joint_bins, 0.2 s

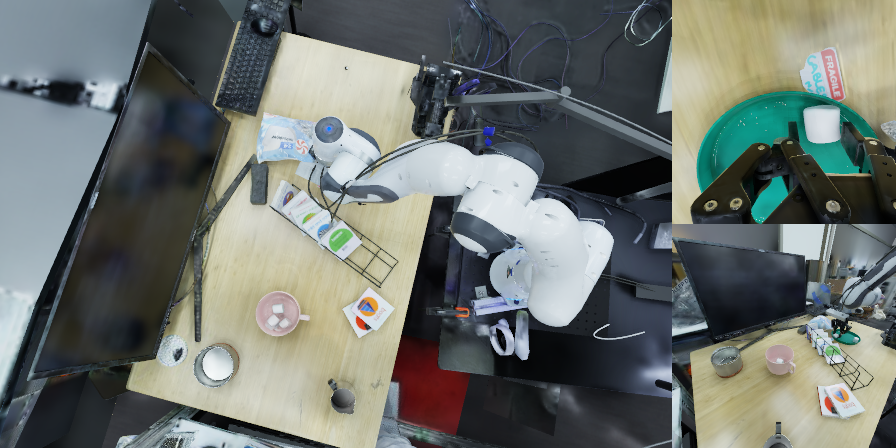R joints -25 40 0 -105 1 144 85, 581 -269 29, -1 0 -100, 94 -35 -1, 44. Camera 526 93 1406, 1 -13 -99, -99 -12 0

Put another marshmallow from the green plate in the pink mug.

128 128 128 128 128 128 128 125
